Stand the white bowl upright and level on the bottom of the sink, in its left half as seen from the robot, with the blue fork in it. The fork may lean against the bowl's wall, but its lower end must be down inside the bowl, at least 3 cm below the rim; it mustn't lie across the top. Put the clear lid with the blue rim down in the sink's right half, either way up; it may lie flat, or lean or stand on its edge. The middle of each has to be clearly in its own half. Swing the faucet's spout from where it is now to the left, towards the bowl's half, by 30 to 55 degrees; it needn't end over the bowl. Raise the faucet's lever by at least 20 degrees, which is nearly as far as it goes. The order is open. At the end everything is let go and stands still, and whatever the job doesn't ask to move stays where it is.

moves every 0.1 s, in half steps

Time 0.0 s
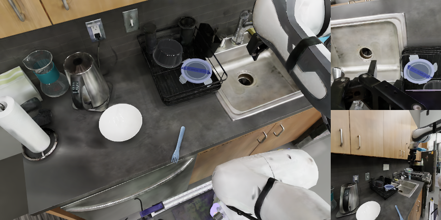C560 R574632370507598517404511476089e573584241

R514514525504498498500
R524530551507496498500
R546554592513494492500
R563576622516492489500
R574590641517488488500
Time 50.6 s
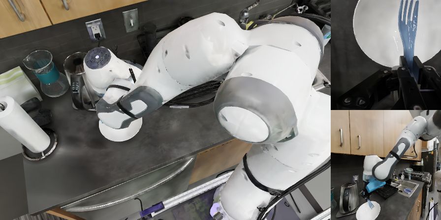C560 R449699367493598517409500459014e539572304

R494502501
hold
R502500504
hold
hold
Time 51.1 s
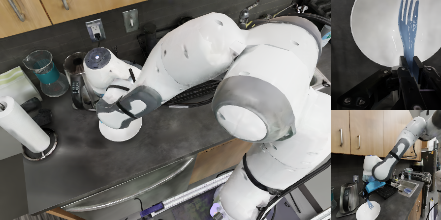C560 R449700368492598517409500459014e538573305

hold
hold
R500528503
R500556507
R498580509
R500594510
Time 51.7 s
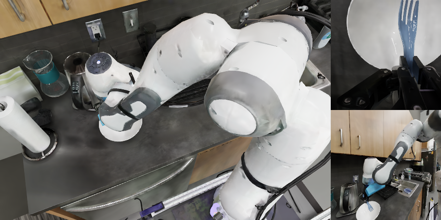C560 R448706368492598517409500459014e535574308

R501586508
R503572510
R501556508
R500546507
R498530506
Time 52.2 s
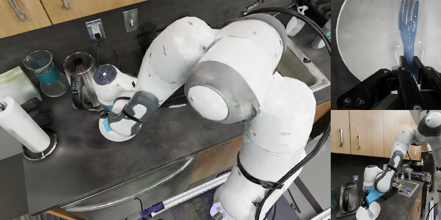C560 R449719369492598516409499459014e530579315

R498516506
R499506504503500500520
R499500504504500498520
R502498504504500498520
R502498504503500500512
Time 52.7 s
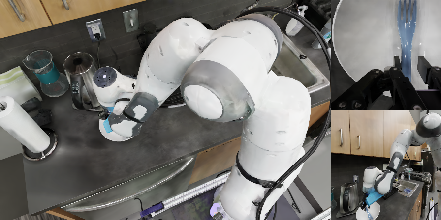C560 R448720369492598517409499459032e528580316

hold
hold
hold
hold
hold
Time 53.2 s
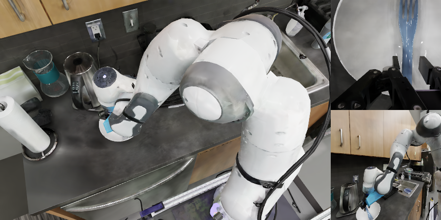C560 R448720370492598517409500459034e528579315

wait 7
R504468495
R503438492497502500500
R508416489485510504500
R516406482468518506500
R560426480461522516506
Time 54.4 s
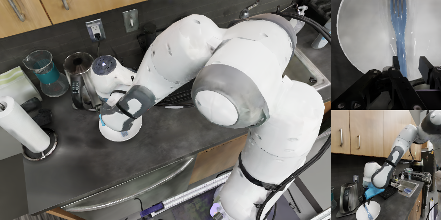C560 R448710369489599511406493466034e533576311

R599448482461522526506
R640482480466520535512
R668504476471518538506
R648508476482514537508
R620506480491510536500
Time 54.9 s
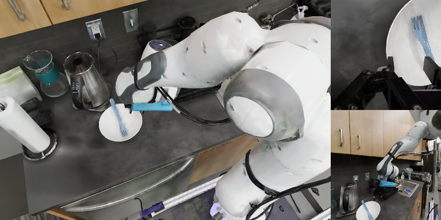C560 R471708368468594493407467484047e545571303

R570498483498504523500
R532494484499500514500
R505490486500498507500
R496490489501498506500
R494492491
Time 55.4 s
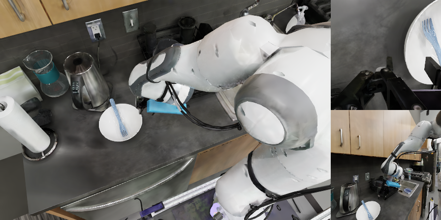C560 R478708367461592494409461487049e548570299

R493494490
R494494491
R496496492
R496496495
hold
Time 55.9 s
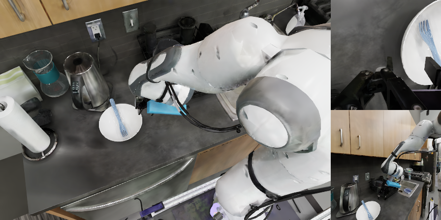C560 R477707366460591494410460486049e548569298

hold
hold
hold
hold
R490528500499500502483
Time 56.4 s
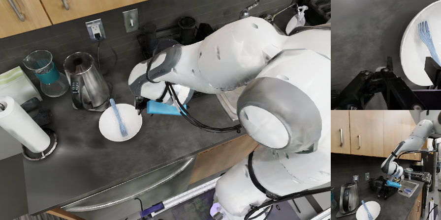C560 R477707366460591493410459486048e548570299

R478554499500500503483
R471574498500498503485
R468586503501500498495
R464584511
R464576515
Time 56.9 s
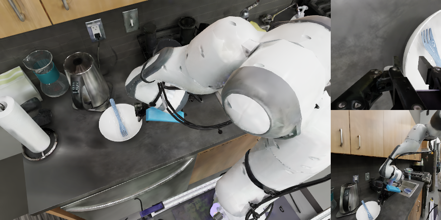C560 R474716363457590492411457486032e543571305

R468556519
R477540520
R483526520
R487516518
R488514516504500498468
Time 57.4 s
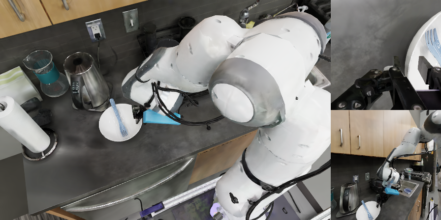C560 R472721364458590491411457486031e540574310

R491514516504500498468
R492514511504500498470
R494512508503500500480
R498508503501500498489
R500504500
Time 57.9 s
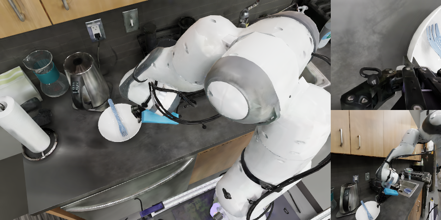C560 R470722365458590493411457485004e538575312

R502504497
R502504497
R502504497
R502504497
R502504497
R502504497
R502504497
R502504497
R502504497
R502504497
R502504497
R502504497
R502504497
R502504497
R502504497
R502504497
R502504497
R502504497
R502504497
R504474495
R503446492
R525416484
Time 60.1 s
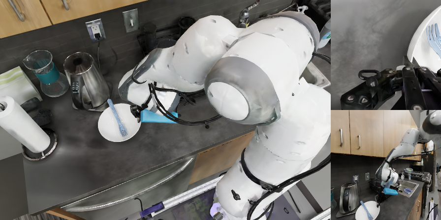C560 R470721366460591493410459484004e539574310

R545388476
R595382464
R636386455500504507497
R673400450500504507497
R691414448501504506497
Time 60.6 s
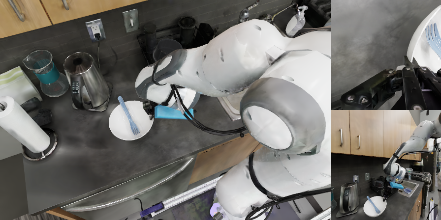C560 R487710362461592492409460485004e551569295

R696428462501502506497
R692436477502500507497
R687446498503498510497
R679452514503498510497
R675460526503498510497
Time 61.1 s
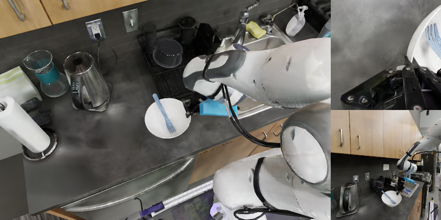C560 R523705362461592492409461485004e563569279

R669466534504498508497
R667468540502498507497
R664468548501496508497
R666470552500496507497
R671474556500496507497
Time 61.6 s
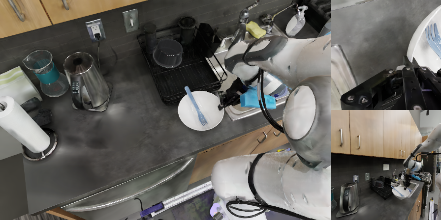C560 R555703370461592494410460484004e566569283

R672478557498496506497
R672480557498496506497
R669486564496494505497
R666492572496494505497
R656504585496494505497
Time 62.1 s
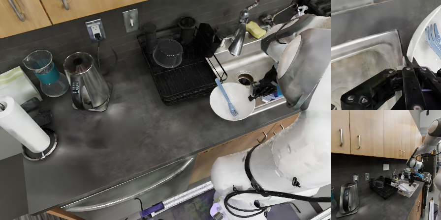C560 R587704381462592493409461483004e568570302

R650516597497496508497
R633528612498498509497
R624536625499498512497
R613546632499498512497
R607550638500498513497
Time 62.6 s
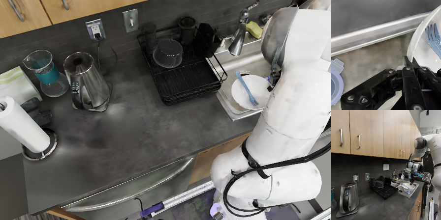C560 R612714400464593491409462483004e572582331

R579562632503498512497e562614624
R549570624503498512497
R510578607504500515497
R481578596504500515497
R470560577505502514497
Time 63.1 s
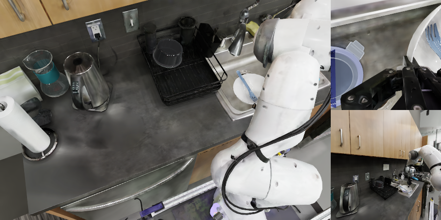C560 R618734417463592488409462482004e579602351

R472540564506502512497
R486506549507504510497
R498480536507506510497
R504462528508508509497
R503454522510508510497
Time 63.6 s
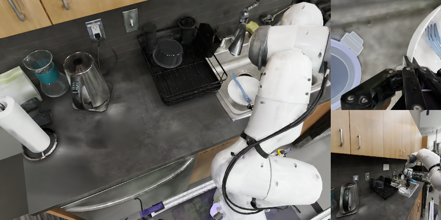C560 R615743422463592487410461480004e579610356

R501452518509510512497
R498454516507508510497
R497456510507506510497
R492462504504504508497
R488474499502502507497
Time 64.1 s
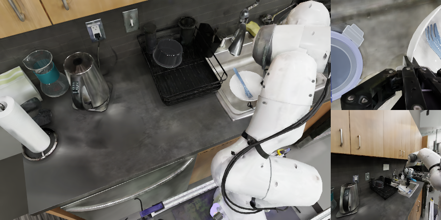C560 R617738425460591492411459482004e581609355

R488488496
R489500494
R492508491
R496510492
R500506493
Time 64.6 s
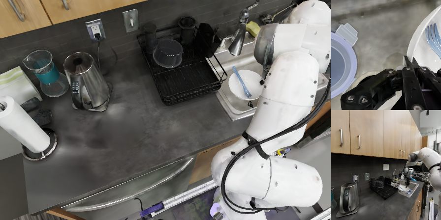C560 R615737424458590492412457482004e581608354

R504502498
R504500501
R505500504
R505500504
R505500504
R503500502
hold
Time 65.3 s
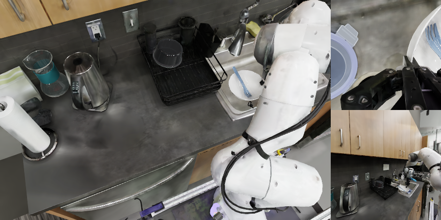C560 R615737424458590492411457482004e581607354

hold
hold
hold
hold
hold
